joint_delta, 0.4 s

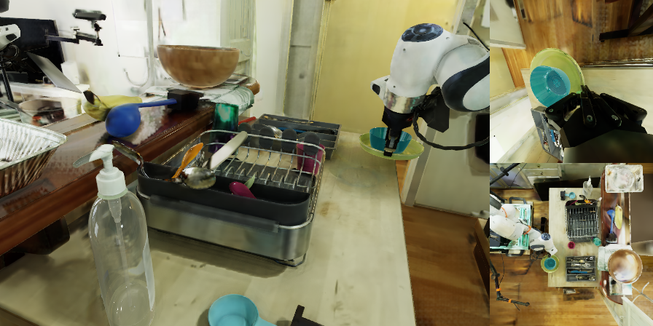R joints -23 -2 -11 -152 -55 155 18, 355 -276 74, -2 -41 -91, 4 91 -41, 5. Camera 420 618 407, 34 -83 -43, -92 -40 4

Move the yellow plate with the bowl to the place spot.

R504477501493508484494496
